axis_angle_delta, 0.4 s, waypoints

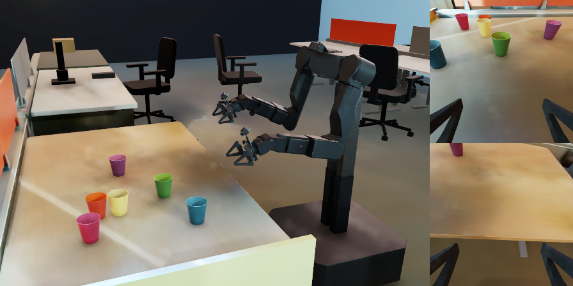R 616 -266 155, 86 -7 -50, 1 -99 15, 99. L 721 237 128, 94 -2 -35, -2 -100 0, 99. Base. Camera 1304 1741 787, -30 -89 -34, -95 32 0

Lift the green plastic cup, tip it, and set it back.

right position: 0.0 0.0 0.0; rotation: -0.30 0.95 0.04 0.1
left position: 0.0 0.0 0.0; gripper: 9.9
base: 1.9 0.0 0.0
